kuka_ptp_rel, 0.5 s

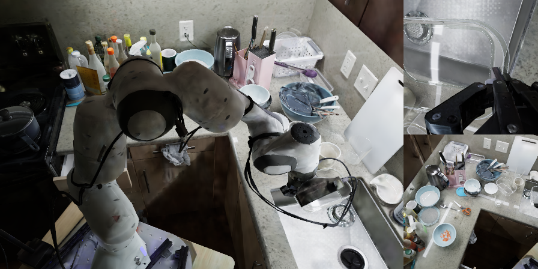R joints -30 14 -26 -127 18 151 -110, 331 -503 143, 14 -17 -98, -63 74 -22, 4. Camera -285 -382 1015, 64 24 -73, 35 -94 0

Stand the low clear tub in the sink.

PTP_REL {A1 -5.29, A2 6.79, A3 1.18, A4 4.78, A5 5.38, A6 0.57, A7 -3.63}
GRIP(0.0)
